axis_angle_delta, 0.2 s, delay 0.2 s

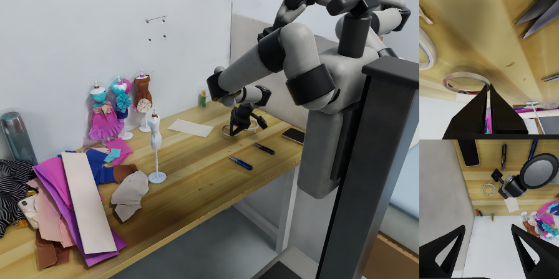R 369 -180 351, 30 -1 -95, 4 100 0, 89. L 427 -51 34, 26 30 -92, -75 66 0, 5. Camera -409 805 772, 63 -55 -54, -66 -75 0

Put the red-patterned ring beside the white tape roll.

right position: 0.0 0.1 0.2; gripper: 8.9
left position: -0.3 -0.3 -1.7; rotation: 0.77 0.13 0.62 0.8; gripper: 0.0
